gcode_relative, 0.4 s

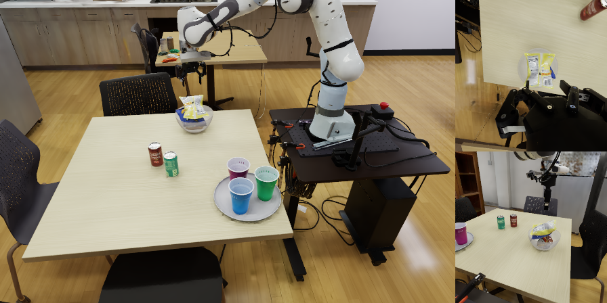R 604 -244 249, -1 0 -100, 98 22 0, 78. Camera 578 1133 859, -9 -80 -60, -99 11 0

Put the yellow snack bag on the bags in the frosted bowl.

G91 G1 X-0.8 Y0.0 Z1.5 A0.0 B0.0 C0.0 S78.0
